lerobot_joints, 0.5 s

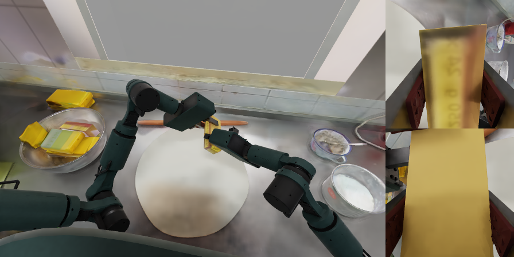R joints 127 -102 38 99 9 -70 -112, 515 14 162, 54 64 -54, 13 -70 -70, 48. L joints -117 -116 120 -104 -12 94 -48, 573 31 170, 30 -67 -68, 2 -71 70, 30. Base. Head 10 50. Camera 158 11 648, 63 12 -77, 18 -98 -1
{"right_j1.pos": 127.0, "right_j2.pos": -102.5, "right_j3.pos": 38.4, "right_j4.pos": 98.8, "right_j5.pos": 9.0, "right_j6.pos": -70.3, "right_j7.pos": -111.5, "right_grip.pos": 56, "left_j1.pos": -116.5, "left_j2.pos": -116.4, "left_j3.pos": 120.3, "left_j4.pos": -104.0, "left_j5.pos": -12.3, "left_j6.pos": 94.1, "left_j7.pos": -48.4, "left_grip.pos": 35, "forward.pos": 0.0, "left.pos": 0.0, "turn_left.pos": 0.0, "pan.pos": 10.1, "tilt.pos": 50.0}

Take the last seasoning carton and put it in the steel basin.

{"right_j1.pos": 127.0, "right_j2.pos": -102.5, "right_j3.pos": 38.4, "right_j4.pos": 99.0, "right_j5.pos": 9.1, "right_j6.pos": -70.2, "right_j7.pos": -111.5, "right_grip.pos": 85, "left_j1.pos": -116.5, "left_j2.pos": -116.5, "left_j3.pos": 120.3, "left_j4.pos": -103.9, "left_j5.pos": -12.1, "left_j6.pos": 94.4, "left_j7.pos": -48.3, "left_grip.pos": 16, "forward.pos": 0.0, "left.pos": 0.0, "turn_left.pos": 0.0, "pan.pos": 10.0, "tilt.pos": 49.9}
